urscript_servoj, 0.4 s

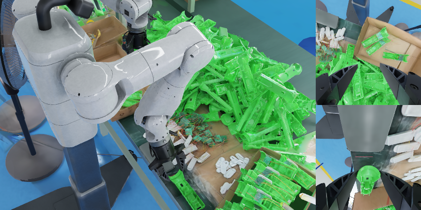R joints 8 -88 -78 -119 105 36 -32, 234 -253 43, 14 -42 -90, 99 6 13, 53. L joints -15 -36 27 -117 2 -10 -73, 339 181 221, 0 0 -100, -33 95 1, 68. Camera -205 -829 1141, 37 59 -71, 85 -53 0
servoj([0.1447, -1.5303, -1.3600, -2.0701, 1.8258, 0.6219, -0.5564]) # right
rq_move(104) # right
servoj([-0.2661, -0.6202, 0.4693, -2.0477, 0.0402, -0.1750, -1.2668]) # left
rq_move(61) # left

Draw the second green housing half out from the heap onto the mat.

servoj([0.1160, -1.5333, -1.3654, -2.0462, 1.8204, 0.6172, -0.5600]) # right
rq_move(219) # right
rq_move(56) # left
